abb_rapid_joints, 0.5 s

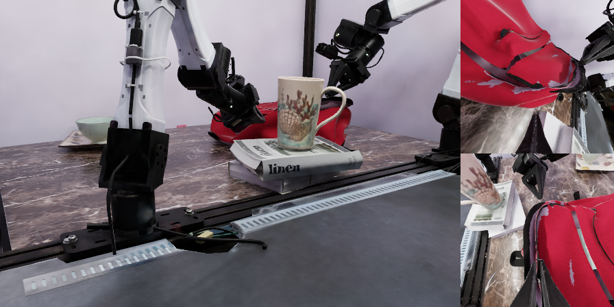R joints 18 77 56 -50 -43 -58, 240 -217 156, 5 72 -69, 99 -14 -7, 8. L joints -47 108 56 19 29 -27, 271 -13 99, 15 -87 -47, -65 -44 62, 0. Camera -552 563 269, 83 -49 -25, -51 -86 -1
T_ROB_R: MoveAbsJ [18.0,77.1,56.3,-49.7,-42.6,-57.7], vmax, fine, tool0;
T_ROB_R: g_MoveTo 7.7;
T_ROB_L: MoveAbsJ [-47.3,107.6,56.4,18.9,28.6,-27.3], vmax, fine, tool0;
T_ROB_L: g_MoveTo 0.0;

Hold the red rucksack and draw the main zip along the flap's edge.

T_ROB_R: MoveAbsJ [18.1,77.1,56.2,-49.9,-41.6,-57.4], vmax, fine, tool0;
T_ROB_R: g_MoveTo 0.2;
T_ROB_L: MoveAbsJ [-49.7,111.7,59.6,18.2,25.5,-28.7], vmax, fine, tool0;
